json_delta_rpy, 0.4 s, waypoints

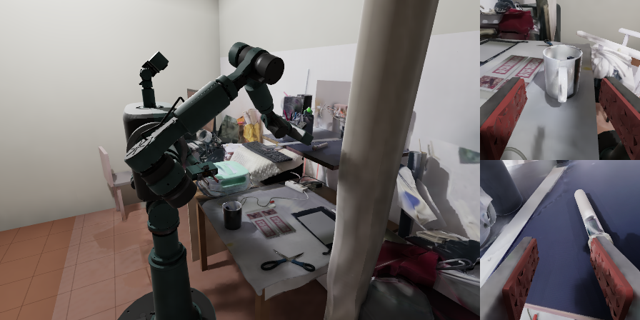R 609 -60 399, 83 33 -45, 26 -94 -20, 32. L 258 187 152, 24 -95 -21, -97 -24 1, 46. Camera -37 -916 680, 35 87 -34, 93 -37 0

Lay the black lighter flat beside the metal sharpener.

{"right": {"position": {"x": -109.6, "y": 17.0, "z": -8.6}, "rotation": {"roll": 15.7, "pitch": 12.7, "yaw": -9.1}, "grip": 0.24}, "left": {"position": {"x": 0.1, "y": 0.0, "z": -0.1}, "grip": 0.53}}
